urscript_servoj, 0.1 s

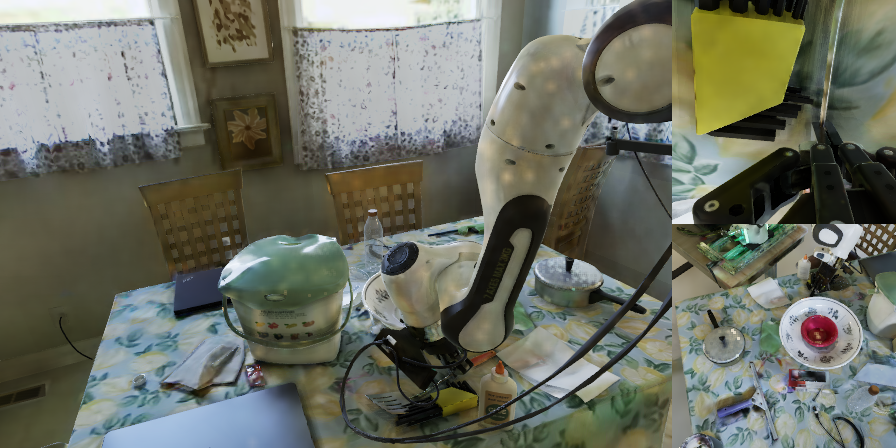R joints 14 25 -18 -134 -38 149 142, 470 -94 18, -9 -43 -90, 95 -30 5, 4. Camera 160 554 629, 64 -68 -37, -75 -66 -7
servoj([0.2530, 0.4427, -0.3112, -2.3417, -0.6601, 2.5992, 2.4729])
rq_move(244)

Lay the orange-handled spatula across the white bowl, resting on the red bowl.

servoj([0.2524, 0.4432, -0.3082, -2.3356, -0.6555, 2.5928, 2.4678])
rq_move(255)
